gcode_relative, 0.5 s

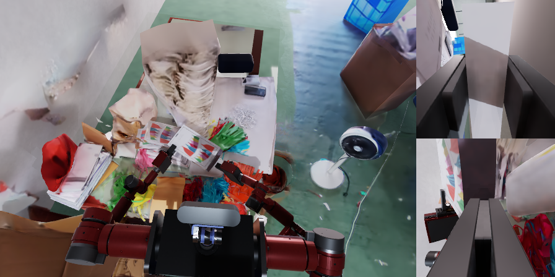R 429 -36 217, 54 74 -41, -7 -45 -89, 0. L 525 221 208, 85 -50 15, -17 0 99, 21. Camera -103 3 1354, 53 2 -85, 7 -100 2

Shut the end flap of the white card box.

T1 G91 G1 X4.2 Y-2.2 Z-26.5 A4.2 B-2.4 C1.1 S0.0
T2 G91 G1 X0.0 Y0.0 Z0.0 A0.0 B0.0 C0.0 S17.0
